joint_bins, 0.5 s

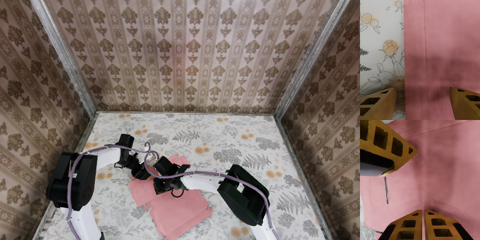R joints 55 123 79 -17 -9 32, 270 117 15, 16 48 -86, 45 -81 -37, 0. L joints -7 108 61 -29 29 45, 350 180 18, 13 -51 -85, -84 -51 18, 55. Camera -81 7 856, 67 2 -74, 3 -100 0

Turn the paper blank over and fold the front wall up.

128 128 128 128 128 128 0 122 121 119 133 126 122 154
